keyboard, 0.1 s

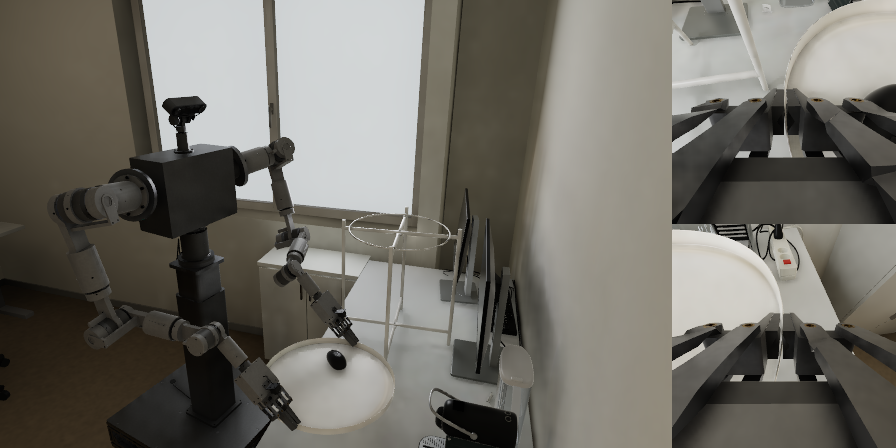R -123 969 991, 67 66 -33, -44 0 -90, 3. L 64 963 1381, 63 72 -29, -43 0 -90, 3. Base. Camera 1103, 0 34 94, 100 0 0

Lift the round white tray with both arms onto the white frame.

R> a1 r7 x3 L> a1 r8 x3
